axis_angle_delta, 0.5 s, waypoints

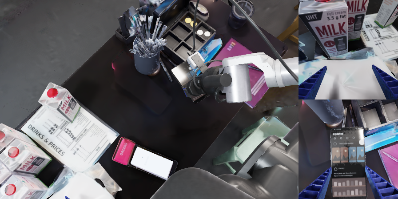R 301 -415 101, 47 -5 -88, -23 -97 -7, 74. L 343 214 112, 79 -14 -59, -15 -99 3, 103. Camera 156 -31 1038, 22 -23 -95, -73 -69 0

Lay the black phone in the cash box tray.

right position: 4.9 -9.9 0.1; rotation: 0.06 -0.04 -1.00 35.4; gripper: 3.3
